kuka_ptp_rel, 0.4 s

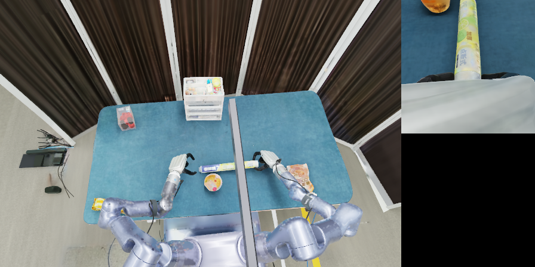R joints 11 -91 41 -82 -73 17 -19, 394 -249 48, -2 72 -69, 100 -2 -5, 36, tips -3 93 116, -15 124 138, -22 84 85, -38 77 76, -54 79 68. L joints -40 -99 -20 -96 36 59 21, 400 71 89, 3 -76 -65, 100 5 -1, 65, tips -5 82 128, 7 134 143, 19 82 84, 32 76 70, 49 80 63. Camera -8 56 1256, 45 -3 -89, -9 -100 -1

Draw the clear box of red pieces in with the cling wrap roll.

R: PTP_REL {A1 1.55, A2 -3.38, A3 3.05, A4 6.75, A5 -14.79, A6 -5.21, A7 15.80}
R: GRIP(0.0)
L: PTP_REL {A1 -1.75, A2 -1.99, A3 -0.83, A4 4.99, A5 -1.05, A6 -4.69, A7 -2.62}
L: GRIP(64.6)
